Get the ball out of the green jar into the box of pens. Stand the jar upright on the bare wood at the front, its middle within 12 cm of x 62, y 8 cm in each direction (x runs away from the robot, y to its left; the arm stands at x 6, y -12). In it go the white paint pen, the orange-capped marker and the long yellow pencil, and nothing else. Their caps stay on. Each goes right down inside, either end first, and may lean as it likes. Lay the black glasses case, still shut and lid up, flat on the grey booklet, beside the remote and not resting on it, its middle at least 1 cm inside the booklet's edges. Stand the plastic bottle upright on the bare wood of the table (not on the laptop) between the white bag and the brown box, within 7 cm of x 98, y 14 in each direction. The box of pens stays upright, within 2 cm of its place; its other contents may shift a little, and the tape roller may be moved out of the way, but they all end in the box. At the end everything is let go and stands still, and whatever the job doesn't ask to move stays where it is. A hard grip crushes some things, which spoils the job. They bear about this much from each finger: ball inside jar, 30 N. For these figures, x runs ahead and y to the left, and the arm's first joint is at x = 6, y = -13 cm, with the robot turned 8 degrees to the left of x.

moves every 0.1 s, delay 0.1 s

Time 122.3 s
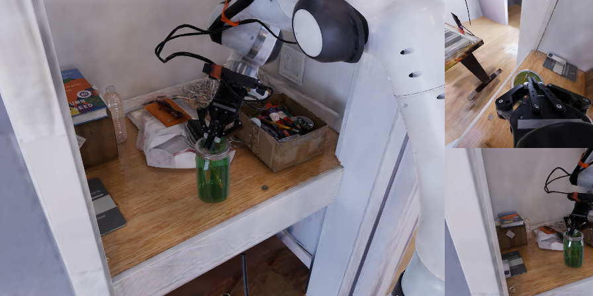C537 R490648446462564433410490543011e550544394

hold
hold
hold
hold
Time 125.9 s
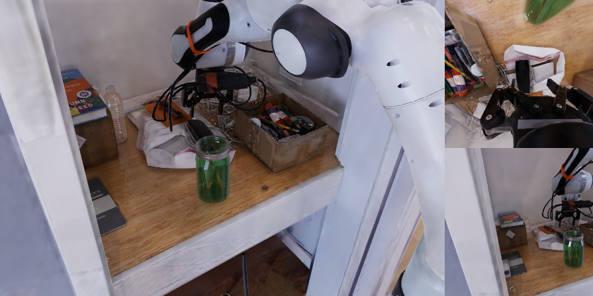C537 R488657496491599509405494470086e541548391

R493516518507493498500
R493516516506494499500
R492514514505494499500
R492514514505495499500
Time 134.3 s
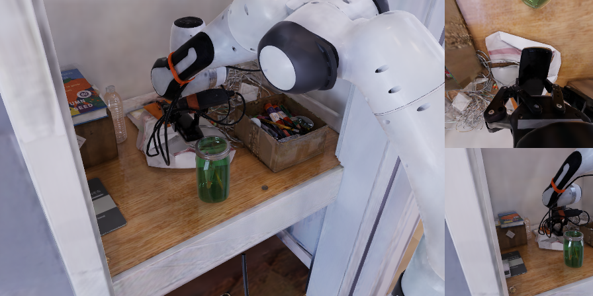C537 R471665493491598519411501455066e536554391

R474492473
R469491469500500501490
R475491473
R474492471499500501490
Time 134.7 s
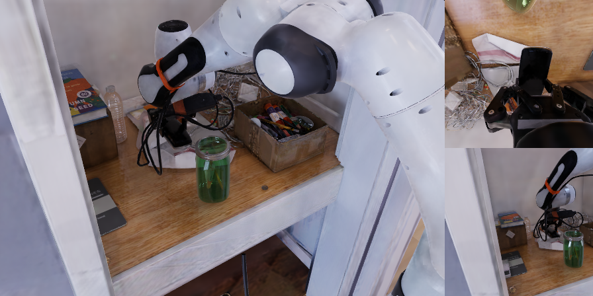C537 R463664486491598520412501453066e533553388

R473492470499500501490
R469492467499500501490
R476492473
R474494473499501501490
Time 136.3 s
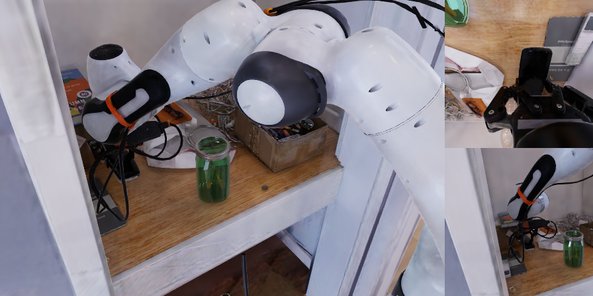C537 R429668456489598519416501446066e523559378

R465512481
R461513478499502501490
R468510483
R471518486
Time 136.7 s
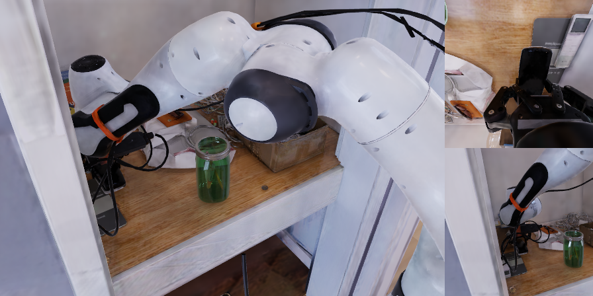C537 R421671449488598518417500445066e520564377

R476523491
R478526492
R483520495
R487519498
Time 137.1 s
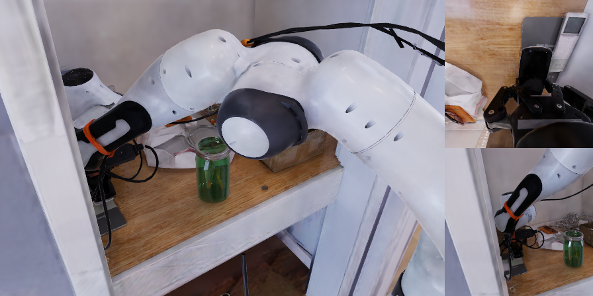C537 R415677446488598518417500444066e517570376

R490516500
R492514501
R492513501
R492512501
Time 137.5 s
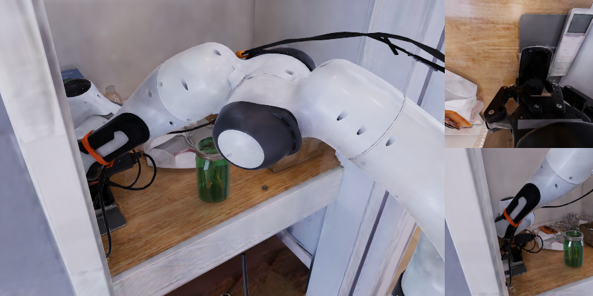C537 R414682445489598518417501444066e515575377

R492511502
R492511502500503502490
R492510502500503502490
R492509502500503502490
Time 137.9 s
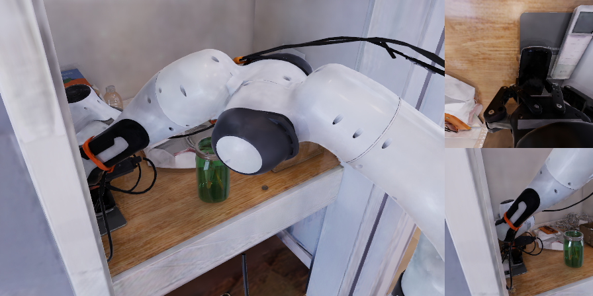C537 R414685445490598518417502444066e515577377

R492506502500503502490
R492503502500503503490
R492502502500503503490
R492501502500503503490
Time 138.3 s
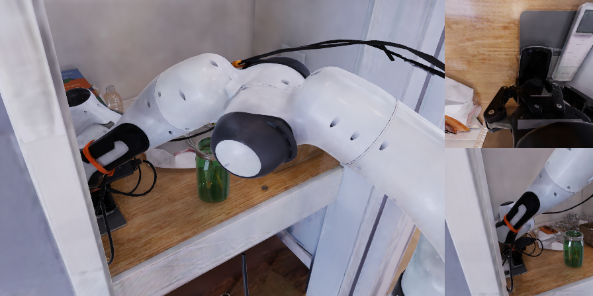C537 R414687445490598518417502444066e515578377

R493501502500503503490
R493501502500502502490
R495501501
R497501501
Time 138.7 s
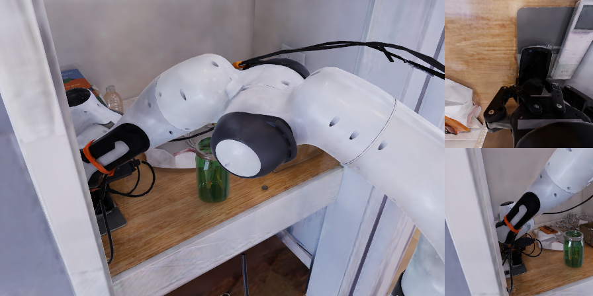C537 R413687445489598519416501446066e515579377

hold
hold
hold
hold
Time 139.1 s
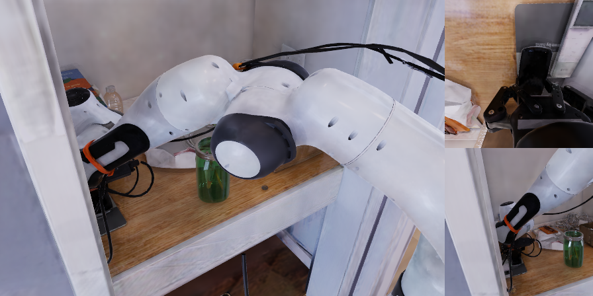C537 R412687446488598519416500446066e515580378

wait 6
R501501499499500500514
R501501499499500500510
R501501499499500500510
hold
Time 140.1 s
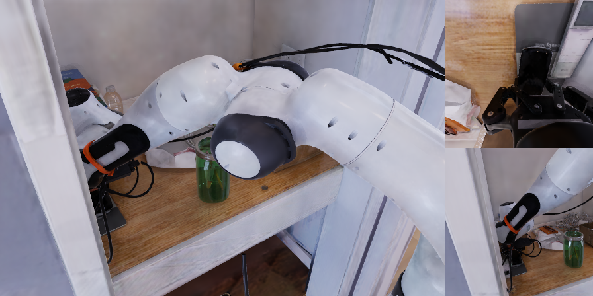C537 R412687445488598519416500446074e515580378

hold
R500497500
R500497500
R499497500
R499497500
R500497499
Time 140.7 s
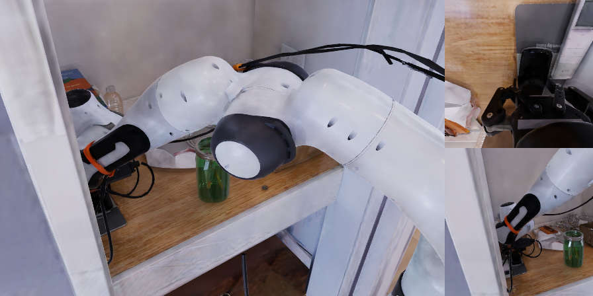C537 R412688446488598518416500446076e515580378

hold
R502491497
R503483496
R506470494
R510460491
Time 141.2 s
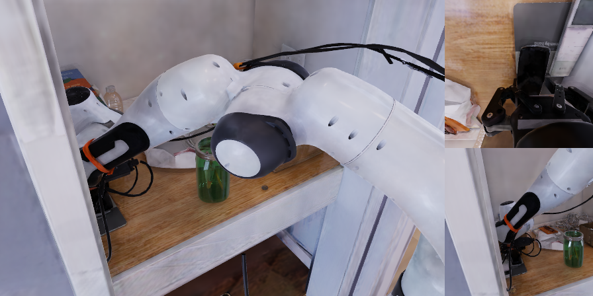C537 R411685446487597519416499446076e515579378

R519450489
R527445488
R536438487500500497500
R542435487500500496500
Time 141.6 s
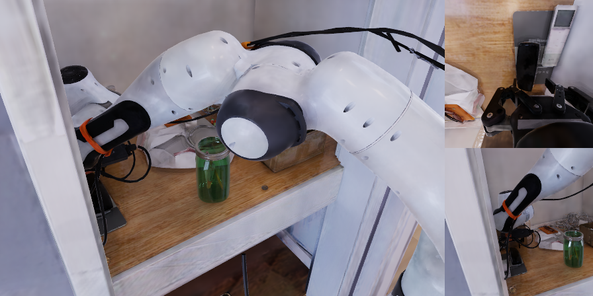C537 R412671445485597519416498446076e518569377

R547433486499500496500
R549433485499500496500
R541453486499499497500
R532475488499499497500
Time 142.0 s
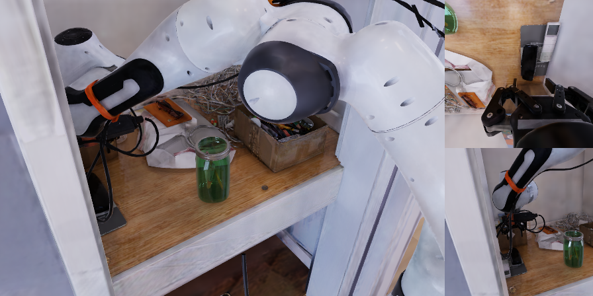C537 R419651444486597519415498447076e525553374

R524494490499499497500
R518505493499499497500
R513507496500499497500
R510504498
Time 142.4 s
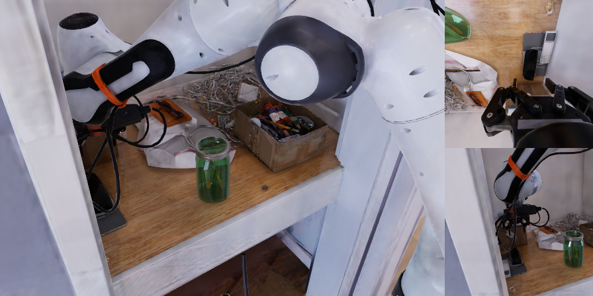C537 R424646442487598518415499447076e529547372

R507500499
R504497499
R502496499
R501497500
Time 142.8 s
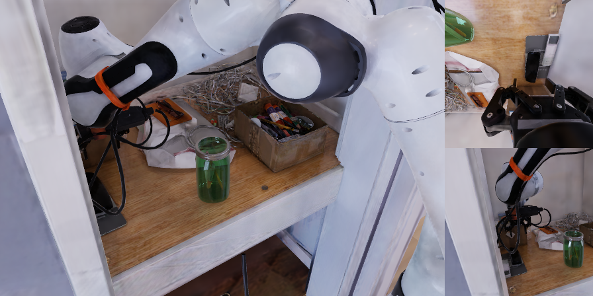C537 R426647441489598518415500447076e529546372

hold
hold
R499502501
R499502501
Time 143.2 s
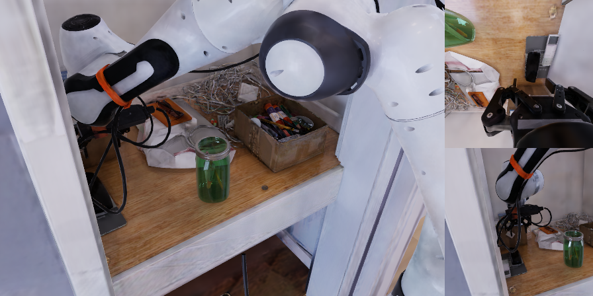C537 R426647441489598518415500447076e530545372

R498501501
R498501501
R498501501
R498501501
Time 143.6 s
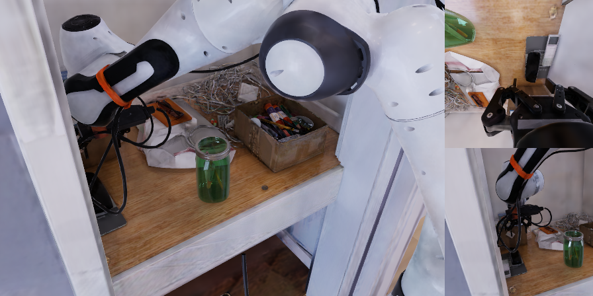C537 R426647441489598518415500447076e530545372

R498501501
R498501501
R498501501
R498501501
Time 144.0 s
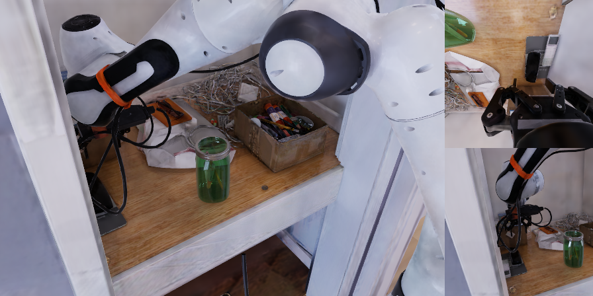C537 R426647441489598518415500447076e530545372

R498501501
R498501501
R499501501
hold
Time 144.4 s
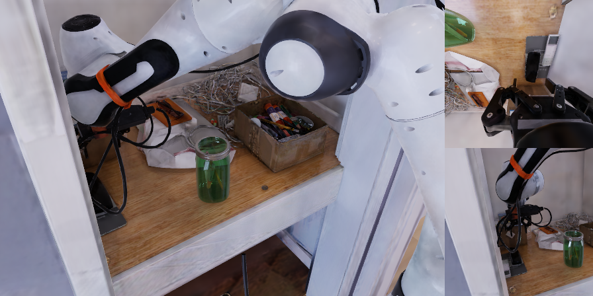C537 R426647441489598518415500447076e530545372

done
